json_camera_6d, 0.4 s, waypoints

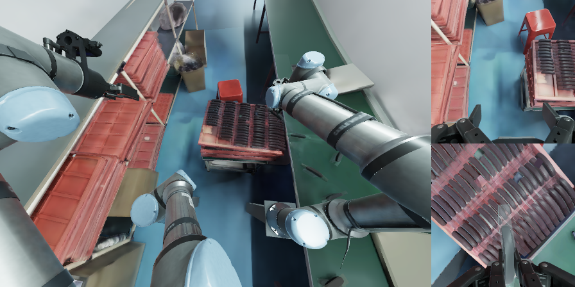R 363 -178 729, 5 40 92, 78 -59 21, 17. L -323 -167 450, 7 -8 99, 100 7 -7, 88. Camera 1009, -5 -40 -92
{"right": {"position": [0.363, -0.178, 0.729], "rotation": [-0.623, -0.704, 0.341, 0.780, -0.588, 0.211], "gripper": 0.017}, "left": {"position": [-0.323, -0.167, 0.450], "rotation": [0.065, -0.994, -0.089, 0.995, 0.071, -0.067], "gripper": 0.088}}

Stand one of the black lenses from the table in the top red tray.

{"right": {"position": [0.164, -0.175, 0.775], "rotation": [-0.906, -0.366, 0.210, 0.419, -0.841, 0.341], "gripper": 0.000}, "left": {"position": [-0.323, -0.167, 0.450], "rotation": [0.065, -0.994, -0.089, 0.995, 0.071, -0.067], "gripper": 0.088}}
